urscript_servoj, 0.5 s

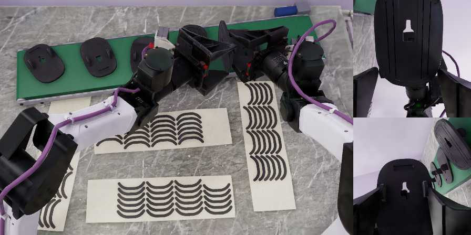R joints 7 104 57 32 -24 90, 484 -141 182, 82 52 -24, -27 -2 -96, 65. L joints -38 119 76 34 10 -96, 434 -116 190, 66 -74 -16, 20 -3 98, 85. Camera 2 -5 863, 39 -1 -92, 3 -100 2
servoj([0.1254, 1.8147, 0.9880, 0.5533, -0.4255, 1.5770]) # right
rq_move(63) # right
servoj([-0.6628, 2.0843, 1.3217, 0.5936, 0.1744, -1.6694]) # left
rq_move(3) # left

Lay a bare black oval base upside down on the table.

servoj([0.1253, 1.8147, 0.9873, 0.5519, -0.4254, 1.5763]) # right
rq_move(109) # right
servoj([-0.6627, 2.0843, 1.3241, 0.5919, 0.1742, -1.6697]) # left
rq_move(61) # left
